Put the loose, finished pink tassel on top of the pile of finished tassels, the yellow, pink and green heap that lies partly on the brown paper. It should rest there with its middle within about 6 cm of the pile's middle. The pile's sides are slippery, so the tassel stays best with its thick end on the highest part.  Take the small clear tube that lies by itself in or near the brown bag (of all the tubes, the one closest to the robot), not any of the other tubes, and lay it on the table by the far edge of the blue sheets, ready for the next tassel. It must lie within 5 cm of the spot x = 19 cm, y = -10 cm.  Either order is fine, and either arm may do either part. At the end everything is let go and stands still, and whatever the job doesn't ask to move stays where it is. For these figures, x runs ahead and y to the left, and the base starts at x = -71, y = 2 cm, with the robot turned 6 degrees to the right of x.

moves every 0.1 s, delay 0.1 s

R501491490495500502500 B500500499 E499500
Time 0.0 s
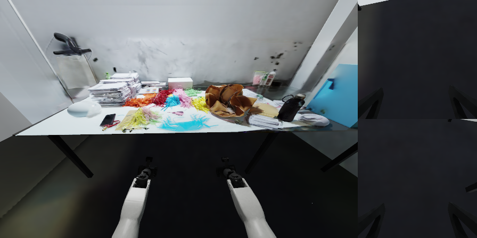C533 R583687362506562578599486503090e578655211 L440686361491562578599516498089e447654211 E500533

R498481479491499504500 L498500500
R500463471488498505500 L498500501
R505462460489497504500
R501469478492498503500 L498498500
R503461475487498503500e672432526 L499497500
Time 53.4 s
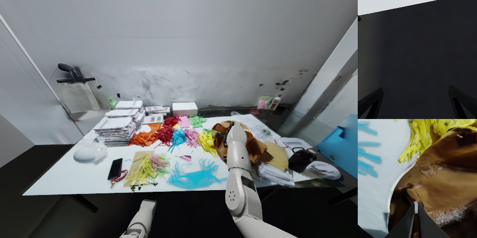C533 R595666392493600505547499588005e558623291 L441769364492563577599517497089e457649255 E500533

R500498502e501499500
R498493507502500500500e503499501
R495485514505500500500e506498501
R490479520508499500500e508498501
R486474525510499500500e510498502
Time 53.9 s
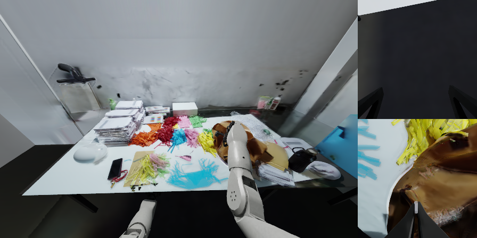C533 R594663395492599508547497588005e559623291 L441769364492563577599517497089e457649255 E500533

R484469528511499500500e514497503
R480466530512498500500e517497503
R476464529512498501500e519496503
R472463527512498502500e520495504
R468466524511497502500e522495503
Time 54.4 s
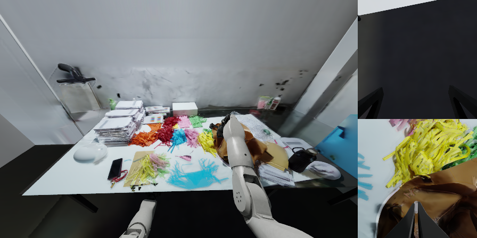C533 R579648410488595529544479587005e567623291 L441769364492563577599517497089e457649255 E500533

R464472518509497502500e524496502
R461479512507497503500e525496502
R461487506505497503500e526496501
R462496500502497502500e527496500
R465505493500497502500e528496499
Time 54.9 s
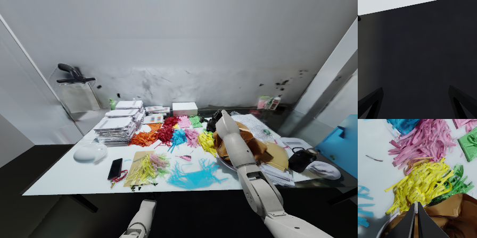C533 R555641415479590537540473587005e578622291 L441769364492563577599517497089e457649255 E500533

R468513488498498502500e528496498
R474520482496499501500e528496497
R479527478494500500500e528496496
R485532475493501500500e528496495
R491533472492501499500e526495495
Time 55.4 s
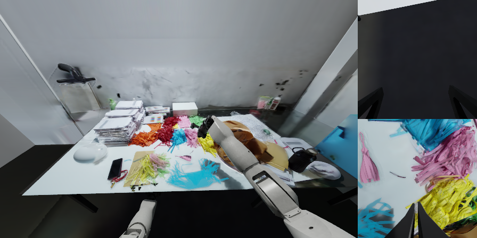C533 R538654404475593528539483590005e591621290 L441769364492563577599517497089e457649255 E500533

R497534471491501498500e525495495
R501533472491502498500e522495495
R504530474492503498500e520495495
R505525476493503498500e517495496
R506521480494502498500e514496497
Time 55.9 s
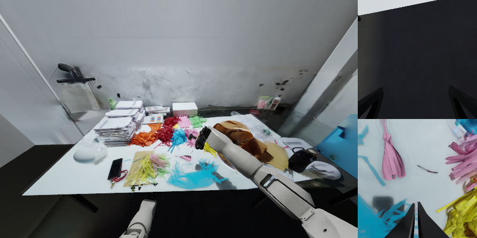C533 R536671389478597513542497591005e600620287 L441769364492563577599517497089e457649255 E500533

R506514486496501498500e510496498
R504506493e506497499
R502500499e503497501
R500497501
R500498501
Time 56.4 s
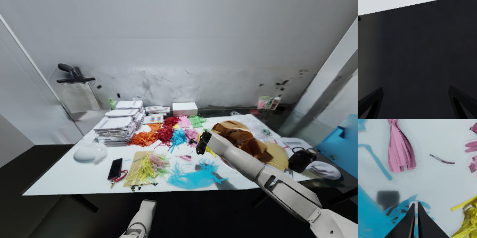C533 R538676385479597510543500590005e604620286 L441769364492563577599517497089e457649255 E500533

R499498501
R499498501
R500498501
R499498501
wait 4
R499511500499500500500
R499523500
R499530500499501499500
R494526499
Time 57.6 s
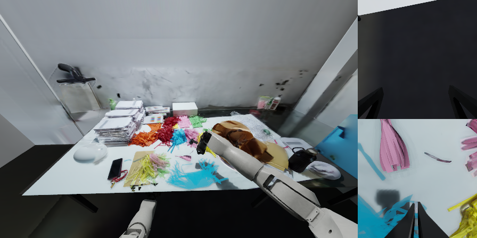C533 R540680387481598511544498590005e602620286 L441769364492563577599517497089e457649255 E500533

R493523496
R496514497
R498510498
R499510499
R499511499499500499500e489507497
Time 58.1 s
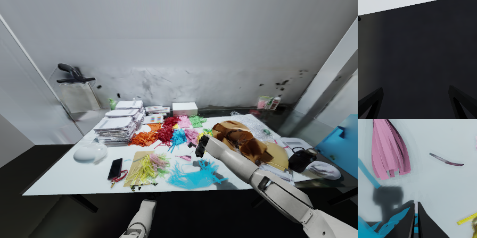C533 R538688386482598511544498590005e598623286 L441769364492563577599517497089e457649255 E500533

R497511498e488507496
R494510497
R496509497
R498509498
R500508498
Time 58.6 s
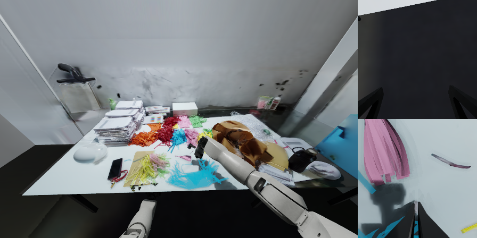C533 R538692386483598510544499590005e595625285 L441769364492563577599517497089e457649255 E500533

R498504498
R498502498
R498501499
hold
R499503499
R499505499
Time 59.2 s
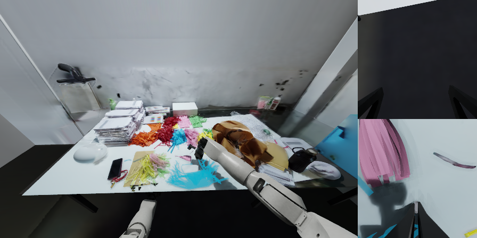C533 R538694386482598510544499590005e594625285 L441769364492563577599517497089e457649255 E500533

R499507499
R499507499
R500500500
R500500500
hold
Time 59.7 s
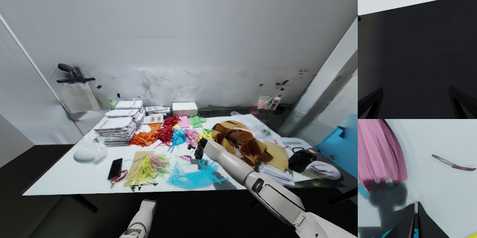C533 R537695387482598510544499590005e593626285 L441769364492563577599517497089e457649255 E500533

hold
R500499500
R500497499
R501497500
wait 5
R499499499500500500514
R499499499500500500510
R500499500500500500506
hold
hold
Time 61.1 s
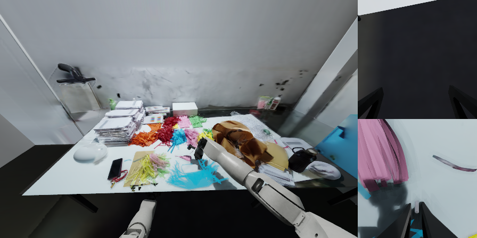C533 R537695387482598510544499590015e594625285 L441769364492563577599517497089e457649255 E500533

hold
R500485500
R500471500
R495460501
R493454504502500500500
R481467506506497504519
R473485504508494506519
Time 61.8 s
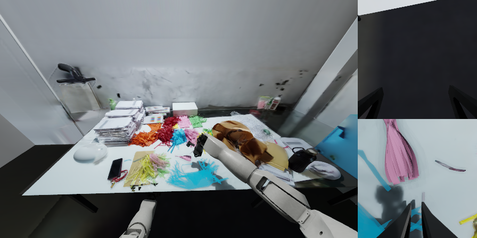C533 R533679387480597512542498591023e596624285 L441769364492563577599517497089e457649255 E500533

R474499500507494506511
R482509492502496504500e488514489
R484507493501498503516e487513490
R485503498502498503516
R484502499503497503509
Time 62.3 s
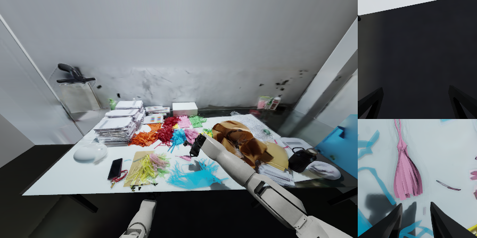C533 R525682385473595516537495593047e593627283 L441769364492563577599517497089e457649255 E500533

R486500500503498503500
R489500500502499503500
R491499500502499502500
R491502499501498501500
R491502499501498502500e490506495
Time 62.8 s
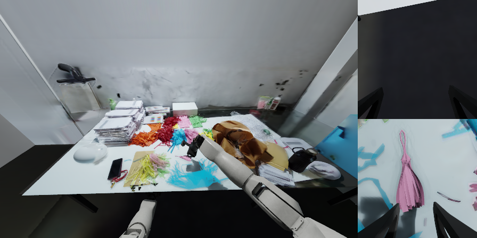C533 R520680387469593520535492593048e591629282 L441769364492563577599517497089e457649255 E500533

R492500500e490507494
R493502498
R496502497
R499501499
hold
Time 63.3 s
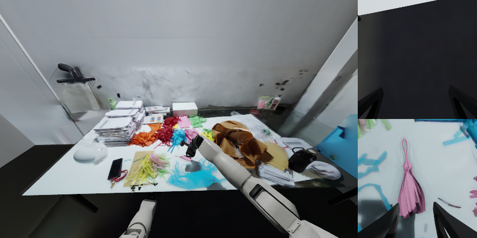C533 R518680387467592521534491593048e587631281 L441769364492563577599517497089e457649255 E500533

hold
R496510499501499500500
R493518499
R491521498
R492517497
R493511499
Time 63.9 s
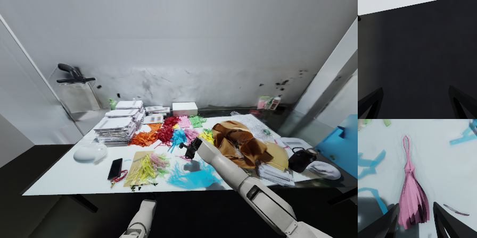C533 R516686387467592521534491594048e585632280 L441769364492563577599517497089e457649255 E500533

R495508501
R497508501
R497507500
R497507499
R496507500500499500500e490503496
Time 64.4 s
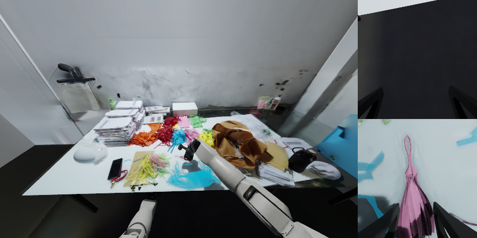C533 R514691387467592521533491594048e582633280 L441769364492563577599517497089e457649255 E500533

R497506500e490503496
R495504498500499500495
R498500498500500500495
R499498500500500500492
R501499500500500500492
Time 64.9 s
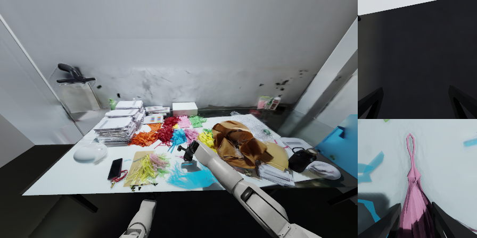C533 R513693387467592521532490594042e579634279 L441769364492563577599517497089e457649255 E500533

R501499500500500500492
R501499500500500500492
R500499500500500500492
R500499500500500500492
R500500500500500500492
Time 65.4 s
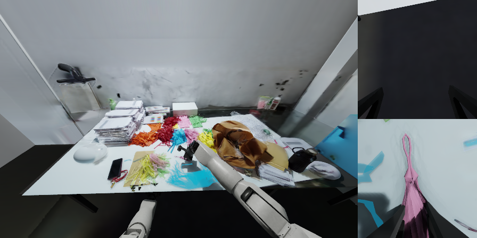C533 R513693387467592521532490594028e579634279 L441769364492563577599517497089e457649255 E500533

R500499500500500500495
R500499500500500500495
R500499500500500500506
hold
hold
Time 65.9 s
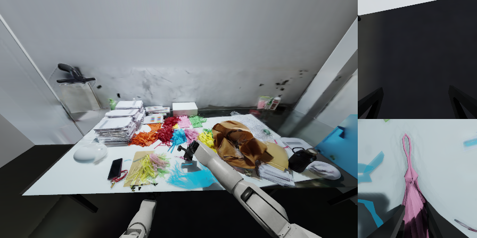C533 R513693387467592521532490594028e579634279 L441769364492563577599517497089e457649255 E500533

hold
R500485500
R500471500
R493454501
R490449502
R477454503502497500500
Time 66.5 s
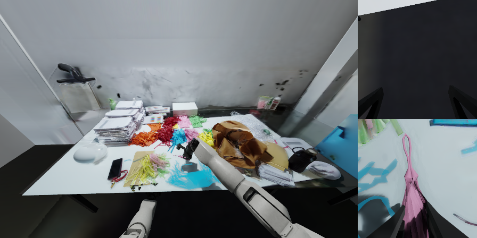C533 R510682384467593518532493594028e580633281 L441769364492563577599517497089e457649255 E500533

R465463502502494501500
R460479499501491501500e475492511
R457487497500489502500e471493510
R464492498500490502500
R467494498500492501500
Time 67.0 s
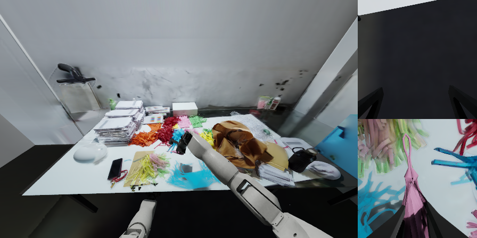C533 R493671384463592515518492598028e573628286 L441769364492563577599517497089e457649255 E500533

R465494498500493501500
R464491500501493501500
R459489499501492502500
R457490497500491502500
R459491497500492501500
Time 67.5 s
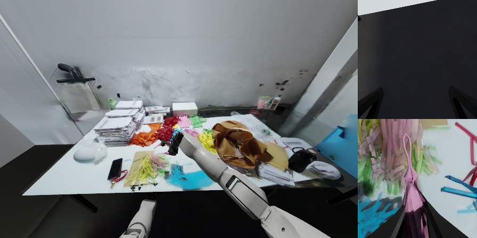C533 R479671383461591510507492599028e564625289 L441769364492563577599517497089e457649255 E500533

R460492498500492501500
R462492498500492501500
R466492498500493501500
R474492499501495501500
R480493499500496501500
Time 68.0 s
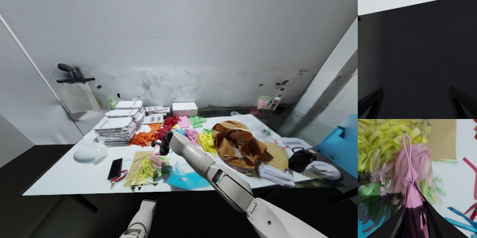C533 R460669381458591504494492600028e550619293 L441769364492563577599517497089e457649255 E500533

R483494499500496501500
R485495500500497501500e493488507
R487495500e496488508
R492494504501498500500
R493494504
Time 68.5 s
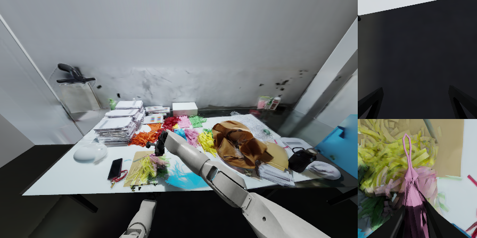C533 R454670379458591501489494599028e546616294 L441769364492563577599517497089e457649255 E500533

R492494502501499500500
R489495500501498501500
R490495500
R494495502
R497495502e501493505
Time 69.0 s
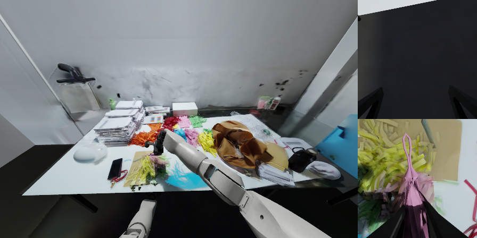C533 R451669380457590501487493599028e543614295 L441769364492563577599517497089e457649255 E500533

R498496502e502493505
R501495503
R501496504
R502497504
R501497502
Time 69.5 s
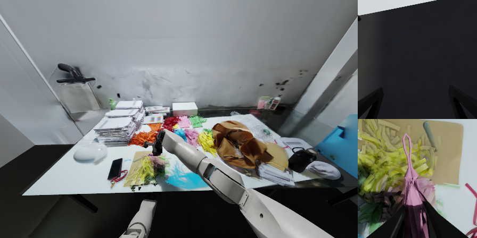C533 R450669379457590500486493599028e543613296 L441769364492563577599517497089e457649255 E500533

R500497501
hold
hold
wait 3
R488506497500499497500
R478511494501499495500
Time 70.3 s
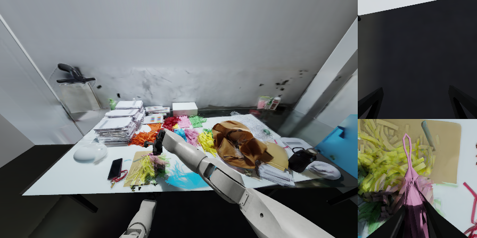C533 R451669381458591501487493599028e541612296 L441769364492563577599517497089e457649255 E500533

R478508494501499497500
R476505490500498499500
R483510494
R488513496
R493510497e492492502
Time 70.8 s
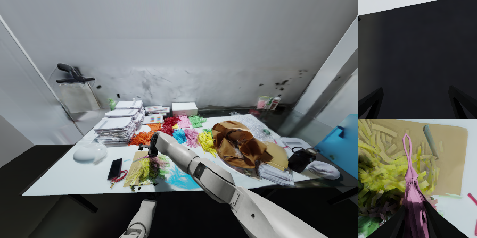C533 R442675378461592502485492599028e532609295 L441769364492563577599517497089e457649255 E500533

R494507497e495492503
R497504501
R498504502
R497506498
R495507497
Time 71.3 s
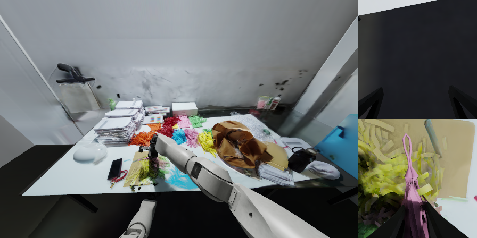C533 R442679378462593502486492599028e530607295 L441769364492563577599517497089e457649255 E500533

R493506496
R493505496
R496502497
R497501497
R498501498
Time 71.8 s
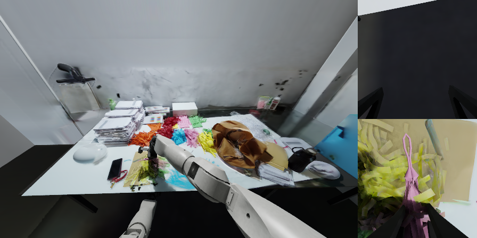C533 R440681378462593502485492599028e527606294 L441769364492563577599517497089e457649255 E500533

R499501498
R499500498
R499500498
hold
R500500499500499499525
R500499499500499499525
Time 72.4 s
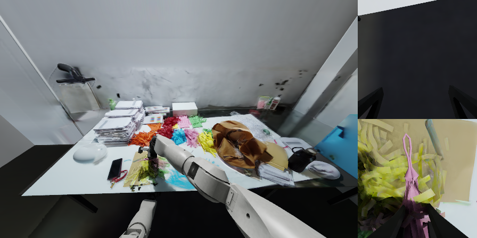C533 R440681378462593502485492599036e527606294 L441769364492563577599517497089e457649255 E500533

R499498499500500500516
hold
hold
hold
hold
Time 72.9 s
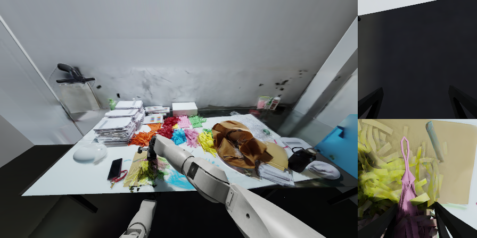C533 R439680378462592502485491598052e527606294 L441769364492563577599517497089e457649255 E500533

R501498500
R501497500
R502494500
R504494501
R506493501
R506492501
R507489501
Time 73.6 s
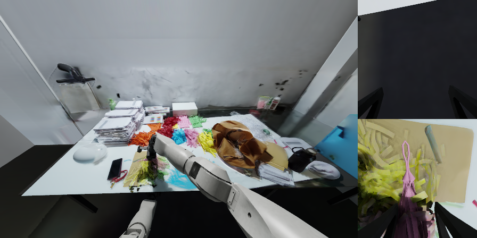C533 R439676378461592502484491598052e530607295 L441769364492563577599517497089e457649255 E500533

R508487501e518497509
R509484502e521496511
R513481505
R515476508500501501506
R515475507500500502506
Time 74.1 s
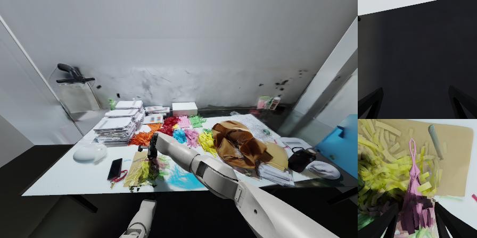C533 R443671377462592501484492598054e539608298 L441769364492563577599517497089e457649255 E500533

R517474507500500503510
R521473508500500503508
R523471509500500503511
R524470510500501503508
R515481507
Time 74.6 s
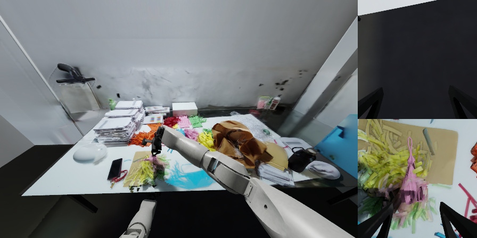C533 R450659379457590500484492598068e549607301 L441769364492563577599517497089e457649255 E500533

R507492503e510494505
R502499501e504495503
hold
R500498501
R500497501
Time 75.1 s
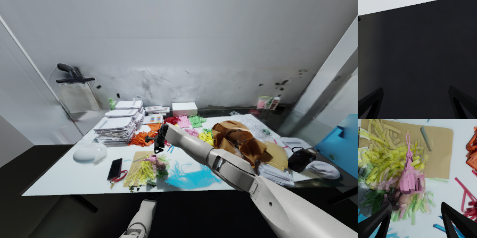C533 R454657380456590500485493599070e554606303 L441769364492563577599517497089e457649255 E500533

R499498500
hold
hold
hold
hold
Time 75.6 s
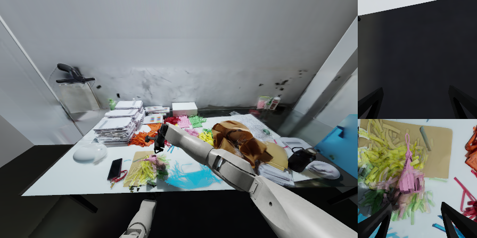C533 R454656381456590500485492599070e554606303 L441769364492563577599517497089e457649255 E500533

hold
hold
hold
hold
hold
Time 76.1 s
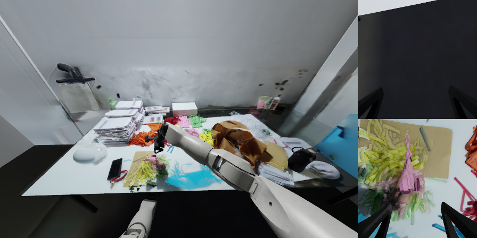C533 R454656381456590500485492599070e554606303 L441769364492563577599517497089e457649255 E500533

done
